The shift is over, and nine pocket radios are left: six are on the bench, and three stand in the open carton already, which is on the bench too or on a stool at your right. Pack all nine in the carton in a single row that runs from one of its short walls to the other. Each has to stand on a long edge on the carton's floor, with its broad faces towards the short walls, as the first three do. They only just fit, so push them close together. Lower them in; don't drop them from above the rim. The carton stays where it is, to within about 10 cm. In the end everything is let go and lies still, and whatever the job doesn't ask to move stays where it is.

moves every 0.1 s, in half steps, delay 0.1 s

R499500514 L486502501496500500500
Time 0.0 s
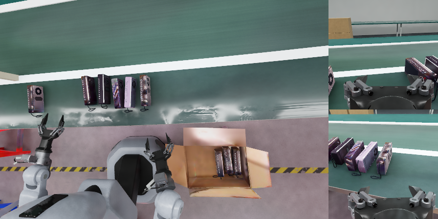C580 R453708225472559576595504531090e455664078 L318707250511532594599501488090e304681086

R496498530498500502500 L472502500494498500500
R490496555496500502500e569526553 L436498504486496501500e445494514
R487494571494500502500e591528574 L412500504478496501500e426496525
R479494579490500499468 L389492511476494504468
R476494587490504499468 L385494510472490502468
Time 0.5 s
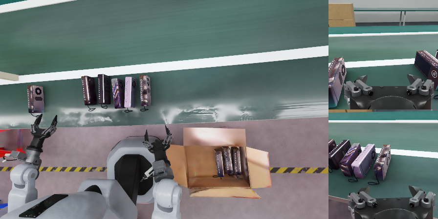C580 R452708236473562574595507529086e469667090 L304710250509545589600499491086e292679090

R466504586486504495477 L383490514472490504477
R466508590486508493494e631448671 L385488516470490504494e279384573
R455506601487510491500 L387496515465490510500e274340587
R449506609485514491500 L391504511463488510500e319332598
R445502609487516491500e508522707 L415500510473492508500e389376577
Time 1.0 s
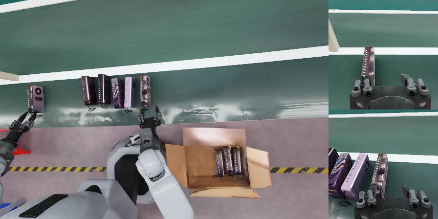C580 R444709260483572567598506518058e501658130 L278710252501569573600498501059e259663105

R447502605489518489500e477532695 L443498508484494507500
R457500579493514491500e467530640 L474504500490496503500
R469498550496506496500 L490498503e477452518
R489502521 Le481458509
R493502508 L496502498
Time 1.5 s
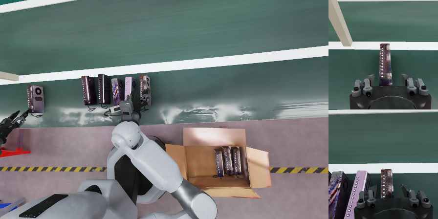C580 R435710278496578563600501506058e498665165 L268710254496576565600501505059e244646116

hold
hold
hold
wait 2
R498512506 L499514508
R497526512 L497526514502500498500
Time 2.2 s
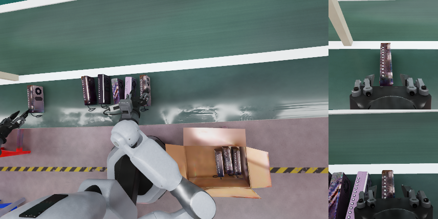C580 R434710279496578563600501506058e497666166 L268710254496576565600502505059e243643117

R497536512e507484511 L499540512e478452533
R499538510e513474513 L499540510e471438542
R505532508 L500540502
R504526506 L500536500
R502520506e509480513 L502524502
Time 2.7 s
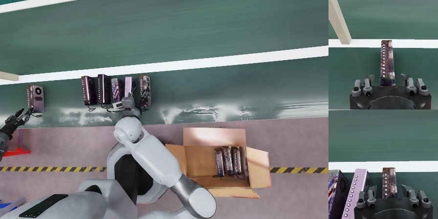C580 R434718282495578562600501507058e498664168 L267718257496575565600501505059e239635124

R500512502e515468515 L502512502e491470521
R504508502 L504510500e490468523
R500510502 L502516498
R500514502 L502520498
R500514502e509476513 L502516500
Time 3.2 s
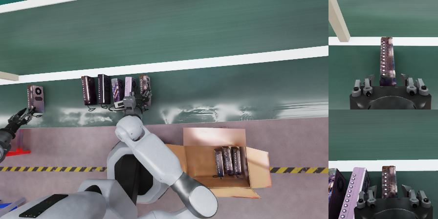C580 R434721282496578562600500506058e499660170 L267722258496576565600501505059e237630129

R500514502e511472515 L502514502
R506508502 L504512500
R502504500502500500460 L502506500500502500460
R502500500502500500460 L502500500500502500460
R502500500500500500460 L502500500500500500460
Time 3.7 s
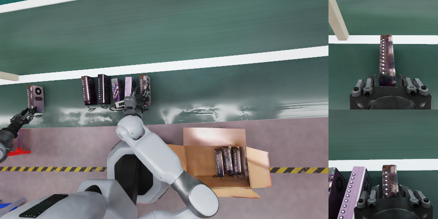C580 R433723283495577563600501506040e500657172 L267724258496576565600501505041e236629131

R500502498500500500467 L502500500500500500467
R500502498500500500467 L502500500500500500467
R500502498500500500467 L502500500500500500467
hold
hold
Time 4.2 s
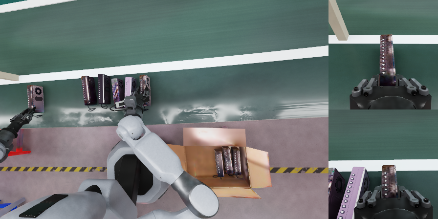C580 R434723283495577563600501506034e500657172 L267724258496576565600501505034e236629131

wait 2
R500486498
R500472500
R513442483504498500490
R526416468510496503490e547422461
R551432433512496501490e561384424
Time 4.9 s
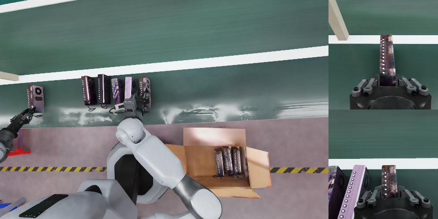C580 R436718279495578563600501507034e503651168 L267724258496576565600501505034e236629132

R560460406510494501490
R568490386504494500490
R568498386
R568504384502498498490
R568508382
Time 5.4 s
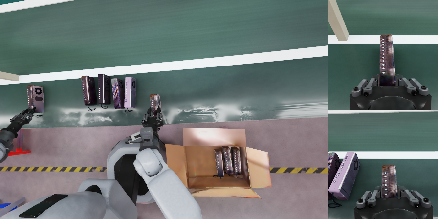C580 R453711255491573568599502510034e513613148 L267724258496576565600501505034e236629132

R568514380
R568518382e460372505
R568524382e463402520
R568530380
R570540384
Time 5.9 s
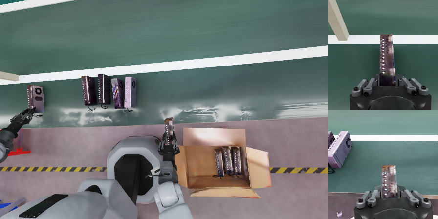C580 R469714225491572568599502512034e506581145 L267724258496576565600501505034e236629132

R574550389496502498490
R569560390494500498490
R567564394494500498490
R567566396494500498490e521548491
R567568398494500498490e521554483
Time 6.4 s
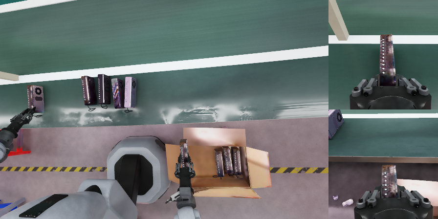C580 R485728197491575566599501512034e506583148 L267724258496576565600501505034e236629132

R562560412496500498490
R553554421496498498490
R539536451
R526522474
R510508495
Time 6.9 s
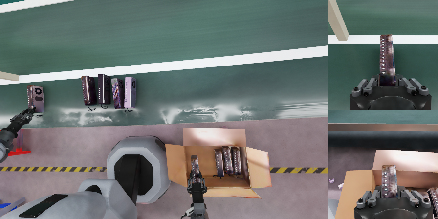C580 R498741176492578562599501512034e510594140 L267724258496576565600501505034e236629132

R504502504
R499498510
R499498510
R499498510
R499498508
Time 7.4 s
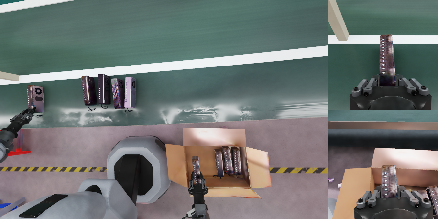C580 R499742175492578562599501512034e510595138 L267724258496576565600501505034e236629132

R500498506
hold
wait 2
R500516500
R500530500
R500552500
